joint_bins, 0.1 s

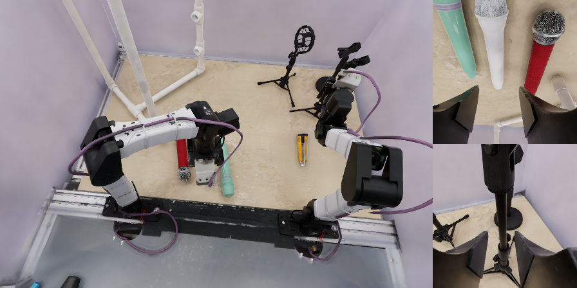R joints -3 89 42 45 16 1, 461 -371 198, 95 -32 -4, -32 -95 0, 39. L joints -56 95 79 -75 0 111, 196 71 125, -2 1 -100, -21 98 2, 56. Camera -161 10 869, 46 3 -89, 9 -100 2

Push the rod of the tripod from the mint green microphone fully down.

129 111 124 116 126 128 130 128 128 128 128 128 128 158
